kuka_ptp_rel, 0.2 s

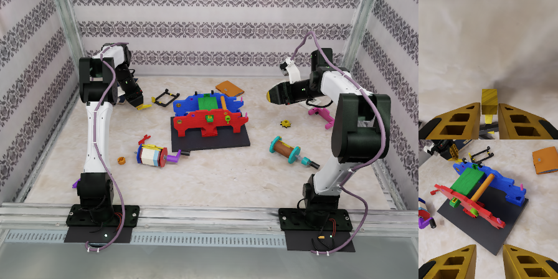R joints -1 72 56 -35 -46 -18, 316 -193 206, 46 70 -55, 65 -68 -33, 21. L joints 2 141 125 -70 15 -115, 494 285 33, 8 -24 -97, 88 46 -5, 12. Camera -534 -14 820, 73 2 -69, 2 -100 0

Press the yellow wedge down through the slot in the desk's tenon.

R: PTP_REL {A1 -6.86, A2 -0.01, A3 -2.46, A4 -2.97, A5 -8.22, A6 -14.16}
R: GRIP(19.5)
L: PTP_REL {A1 -0.64, A2 -0.74, A3 1.21, A4 -1.65, A5 -0.87, A6 0.43}
L: GRIP(0.0)
